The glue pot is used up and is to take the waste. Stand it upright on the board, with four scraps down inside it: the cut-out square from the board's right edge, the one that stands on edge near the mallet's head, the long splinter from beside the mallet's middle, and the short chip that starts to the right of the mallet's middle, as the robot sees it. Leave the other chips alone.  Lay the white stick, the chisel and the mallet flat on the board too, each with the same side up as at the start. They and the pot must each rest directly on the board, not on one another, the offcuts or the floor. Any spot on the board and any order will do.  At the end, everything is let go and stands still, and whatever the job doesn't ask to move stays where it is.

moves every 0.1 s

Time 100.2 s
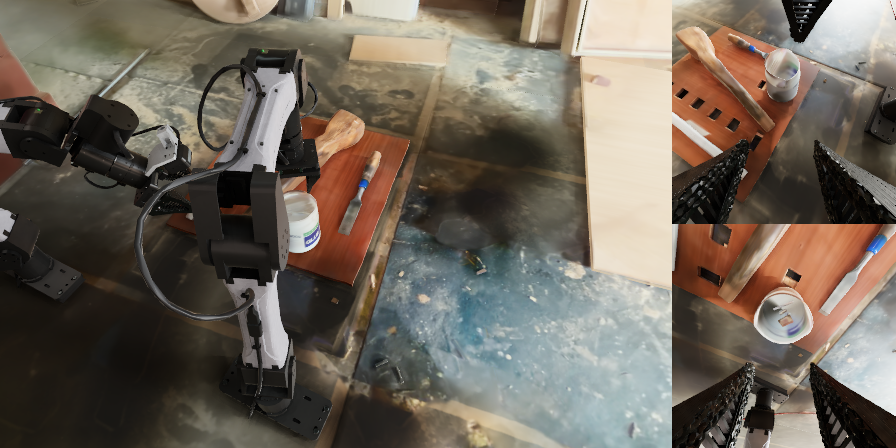C553 R478646377500600500599500514059 L432647377570570511516500401070

R499503502
R499503502
R499502502
R499502502
R499502502
R499502501
R500502501
R500502501
R500502501
R500502501
R500502501
R500502501
R500502501
hold
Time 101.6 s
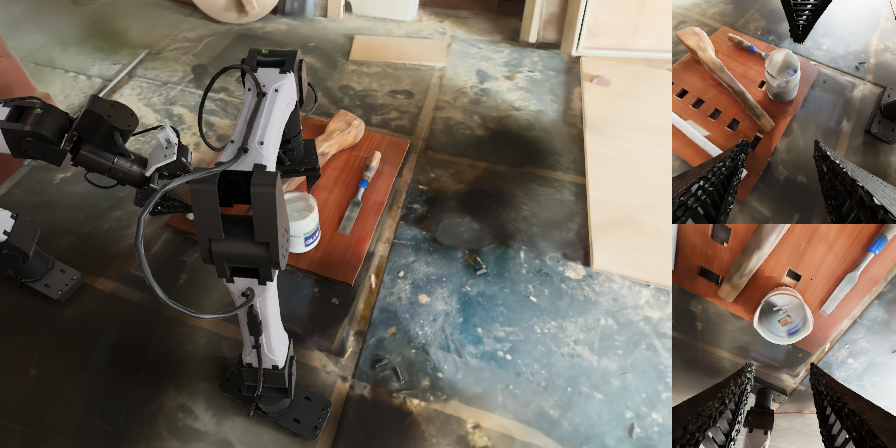C553 R478646378500600499599500515059 L432647377570570511516500401070

hold
hold
hold
hold
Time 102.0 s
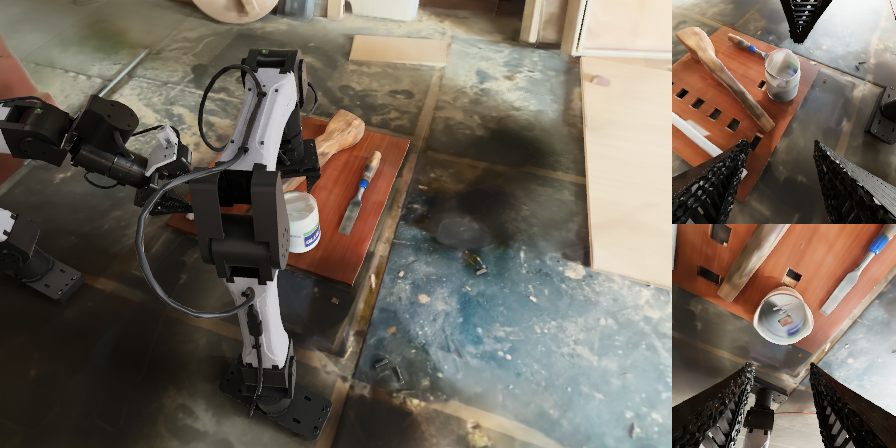C553 R478646378500600499599501515059 L432647377570570511516500401070

done
